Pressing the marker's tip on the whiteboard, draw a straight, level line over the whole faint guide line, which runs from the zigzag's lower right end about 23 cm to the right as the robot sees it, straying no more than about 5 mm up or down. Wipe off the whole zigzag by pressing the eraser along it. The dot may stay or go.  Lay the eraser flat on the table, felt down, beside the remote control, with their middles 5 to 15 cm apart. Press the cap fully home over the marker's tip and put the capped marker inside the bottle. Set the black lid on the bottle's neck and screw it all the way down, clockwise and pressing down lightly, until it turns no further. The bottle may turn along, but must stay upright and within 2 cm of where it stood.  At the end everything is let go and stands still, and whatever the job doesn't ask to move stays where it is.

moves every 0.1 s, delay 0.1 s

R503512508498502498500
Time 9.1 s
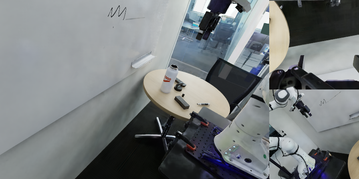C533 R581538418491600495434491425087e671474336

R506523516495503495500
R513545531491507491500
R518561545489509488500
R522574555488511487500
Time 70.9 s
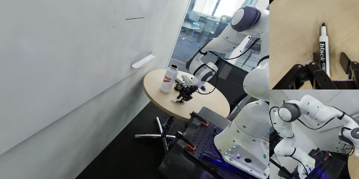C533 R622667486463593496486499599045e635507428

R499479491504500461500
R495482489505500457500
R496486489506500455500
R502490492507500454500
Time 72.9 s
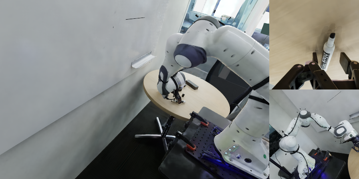C533 R622668484557582509484500599045e568533397

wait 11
R502500499
R502501499
R502501499
R502501499
R502500499500500501460
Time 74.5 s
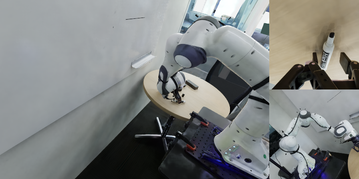C533 R622668484557581509484500599045e568533397

R501500499500500501460
R501500500500500501460
R500500500500500501467
R499500501500500501477
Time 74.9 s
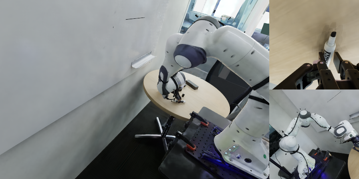C533 R623668483558581508485501599017e568533397

R499500501500500501483
R499500501500500501483
R499500501500500501483
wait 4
R498486501498497501490
R498473501497495500490
R498471500488485498490
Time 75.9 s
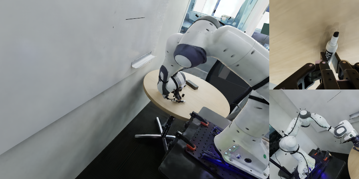C533 R623667484557581509484501599017e568532397

R499473496480475495490
R500479492473466492490
R501484490468462490490
R502487490466459489490
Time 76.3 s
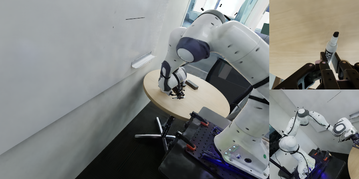C533 R622661486558581510461517590017e569526397

R502489491464459489490
R501490491463459489490
R500490491463459489490
R499490492462459489490
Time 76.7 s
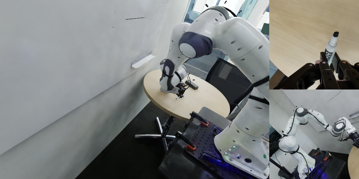C533 R622658485563577510433548556017e571523398

R499489493462459489490
R499489493462459489490
R499489495462460488490
R500488495462460487490
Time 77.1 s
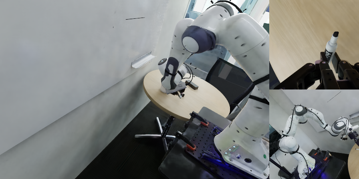C533 R622656484567574511426567504017e574519400

R500488496462460487490
R499488497463460486490
R499488497463461486490
R500487497463461485490e513486507
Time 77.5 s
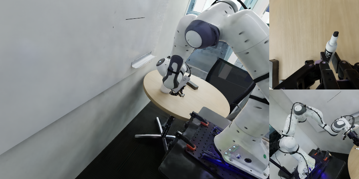C533 R622653484570570513443566451017e576515401

R500487498462461484490e512487507
R501486499462462483490
R501486500463462483490
R501486500464463482490
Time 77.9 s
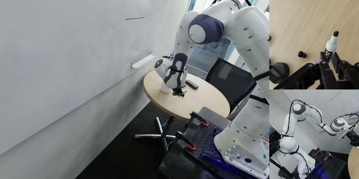C533 R621650483574565518484542411017e579512403

R501486500464464481490
R501492499468468482490
R501498499472472484490
R502508499481481488490
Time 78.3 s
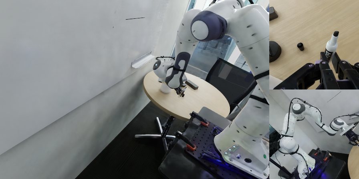C533 R621648484576561522517515402017e581510403

R503515499489489492490
R504514500495495494490
R504511502498497495490
R503507504499497495490
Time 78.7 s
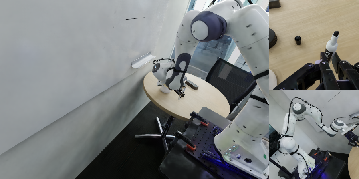C533 R621651482576561523528501404017e581511404

R502505505499497496490
R501504505500498496490
R501503505500498496490
R502503504500499496490
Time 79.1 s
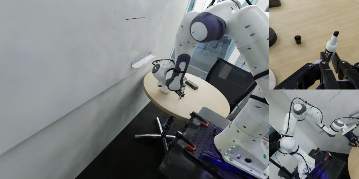C533 R621652483577560524529501404017e580513404

R502502503500499497490
R501501501
R501500501
hold
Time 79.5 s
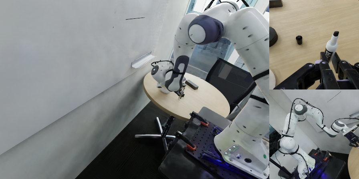C533 R622653484578558524530499405017e580514405

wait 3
R500499498
R500499498
R500499498
R500499498
R500503498
R500508498
R500512498
R500515499
R500516500
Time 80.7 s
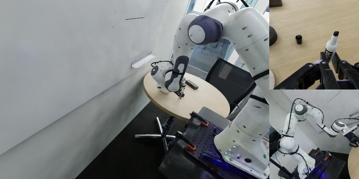C533 R622654483578558524530499405017e580515405

R500517502
R499514503
R499511504
R499509504
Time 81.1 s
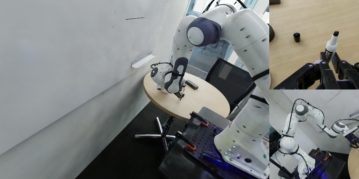C533 R622656483578557524530498405017e579517406

R498508503
R498507503501500501530
R499506501501500501530
R499504501500500501530
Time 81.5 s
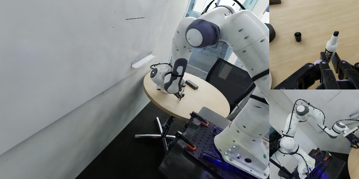C533 R622657483578557524530499405021e579518406

R499502500500500501521
R499501500500500501512
hold
hold
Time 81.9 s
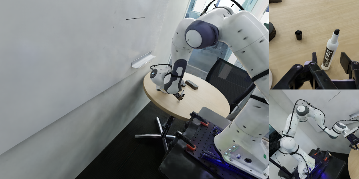C533 R621658484578558525531500405047e579519406

hold
R501499499
R501498499
R501498499
R501498499
R501498499
R491496496
R480494493
R469491489501503502500
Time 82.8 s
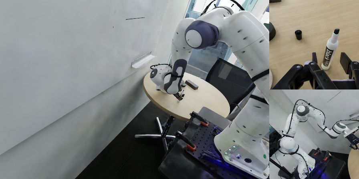C533 R621658483578558525530500405047e579519406

R461488487502505505500
R468486490505515513500
R479484493508524520500
R489483499511533527500
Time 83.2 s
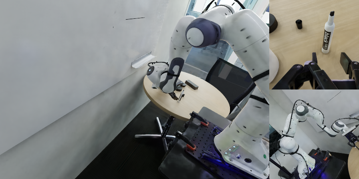C533 R610658481573565520520508402047e580515405

R494483503513538532500
R497482504515541535500
R498481503515542535500
R499478504515543534500
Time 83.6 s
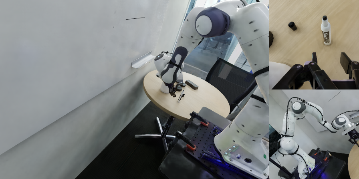C533 R610655485557582508482522404047e589508409

R500476506514543533500
R510474512513544531500
R521473517512545530500
R538482525508540526500
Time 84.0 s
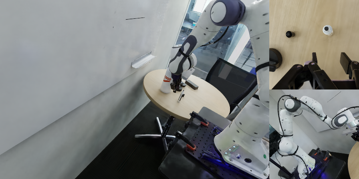C533 R613649492530595503435523427047e604499414

R551491531504533523500
R552504527500520518500
R547513525498509515500
R531516519497501511500
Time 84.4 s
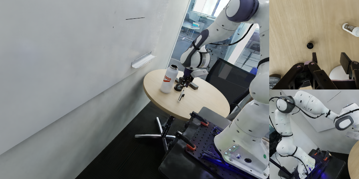C533 R630646500509600502411509455047e622496420

R517519514497498508500
R501516508497497505500
R491512504497496504500
R487508501497496503500
